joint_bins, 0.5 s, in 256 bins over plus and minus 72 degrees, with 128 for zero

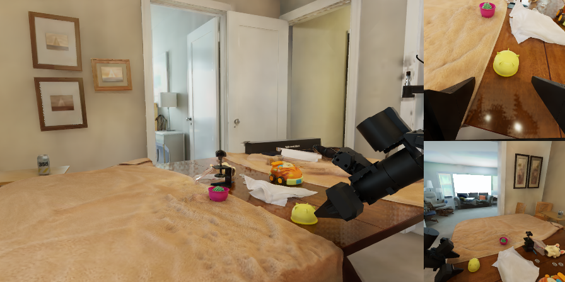R joints -8 49 9 2 1 0, 258 -39 51, 77 -13 -62, -15 -99 1, 86. Camera 112 556 260, 61 -79 -11, -79 -61 -2

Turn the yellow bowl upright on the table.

125 130 123 135 126 127 255
